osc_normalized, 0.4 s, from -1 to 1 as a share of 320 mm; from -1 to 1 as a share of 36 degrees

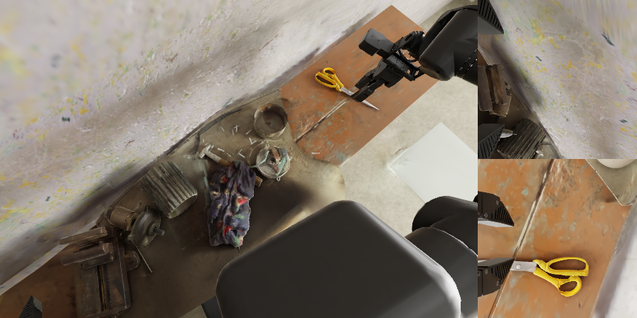R 365 -540 86, 19 11 -98, 53 -85 1, 44. L 267 443 305, 73 -34 -59, -40 -91 2, 108. Camera 145 28 839, 26 -14 -95, -48 -88 0

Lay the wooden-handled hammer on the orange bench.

[0.225, 0.303, 0.050, 0.042, -0.227, 0.263, 0.18, 0.000, 0.000, 0.000, 0.000, 0.000, 0.000, -1.00]
